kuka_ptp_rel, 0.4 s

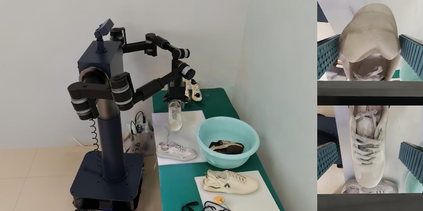R joints 11 73 -64 111 85 -48, 444 -63 245, -3 30 -95, 100 9 0, 82. L joints -3 67 -76 76 -73 34, 435 42 166, 4 -37 -93, 100 9 0, 74. Camera 491 -1561 1277, -8 82 -56, 99 10 0

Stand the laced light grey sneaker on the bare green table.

R: PTP_REL {A1 -1.25, A2 -0.09, A3 -0.74, A4 -0.88, A5 -1.37, A6 0.43}
R: GRIP(84.4)
L: GRIP(33.5)
